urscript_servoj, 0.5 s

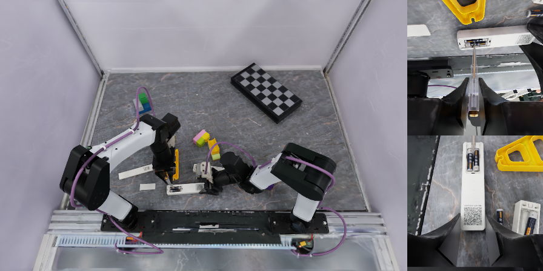R joints 56 102 27 42 -34 -19, 132 47 21, -8 89 -45, 100 8 -1, 36. L joints -31 87 59 -70 12 -33, 135 159 102, -24 -12 -96, 7 -99 11, 13. Camera -161 7 953, 49 3 -87, 1 -100 -3
servoj([0.9833, 1.7860, 0.4780, 0.7307, -0.5893, -0.3368]) # right
rq_move(146) # right
servoj([-0.5360, 1.5260, 1.0309, -1.2176, 0.2144, -0.5813]) # left
rq_move(214) # left

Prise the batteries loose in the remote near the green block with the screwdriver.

rq_move(179) # right
servoj([-0.7007, 1.2706, 0.8735, -1.1090, 0.0939, -0.7504]) # left
rq_move(255) # left
